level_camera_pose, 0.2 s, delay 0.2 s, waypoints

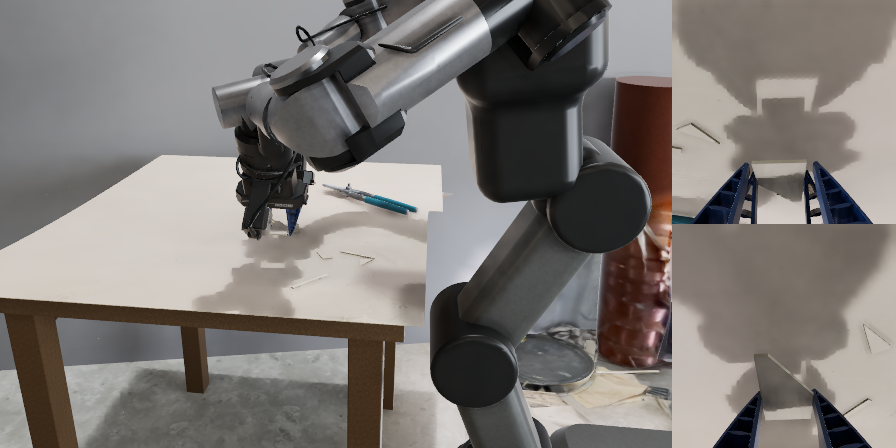R -104 418 1082, -5 93 -37, 99 0 -12, 35. L -107 416 1065, 5 93 37, -99 0 13, 45. Camera 483, 0 36 93, 100 0 0
R474604521495593463599500488035 L473604516505593537401500513045

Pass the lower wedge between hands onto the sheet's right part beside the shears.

R479604530495593463599500488030 L474600514505593536401500513070
